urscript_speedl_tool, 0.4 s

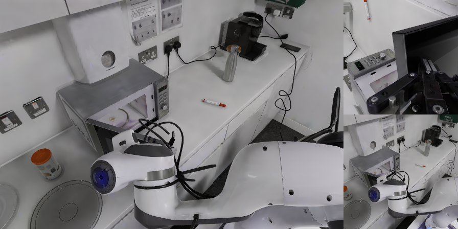R -68 627 457, 23 69 69, -35 72 -60, 1. Camera 856, 0 70 72, 100 1 0

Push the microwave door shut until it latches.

speedl(in_tool([-0.077, -0.168, 0.201, -0.21, -0.06, 0.72]), a=5)
rq_move(251)
